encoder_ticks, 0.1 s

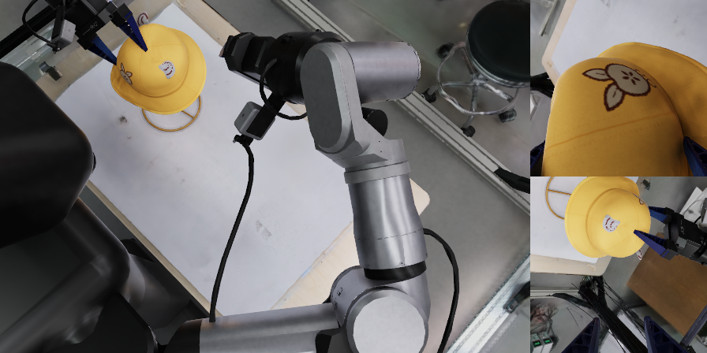R joints -88 -60 51 -94 60 -70 -64, 388 12 517, -9 67 -74, -47 63 62, 33. L joints -36 87 -58 -82 -27 -62 84, 326 279 280, 3 -78 -63, -53 52 -67, 94. Camera 155 -277 1168, 20 18 -96, 69 -72 1
1052,1364,2624,983,2725,1246,1317,33,1635,3039,1386,1112,1742,1341,3001,94

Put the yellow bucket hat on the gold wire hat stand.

1052,1364,2624,983,2725,1246,1317,34,1638,3030,1383,1120,1738,1345,3005,54
